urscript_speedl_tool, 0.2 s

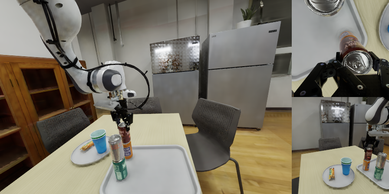R -151 290 528, -1 100 1, -85 -2 53, 59. Camera 482, -2 24 97, 99 10 0

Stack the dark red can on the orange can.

speedl(in_tool([0.001, 0.000, -0.002, 0.00, 0.00, 0.00]), a=5)
rq_move(199)
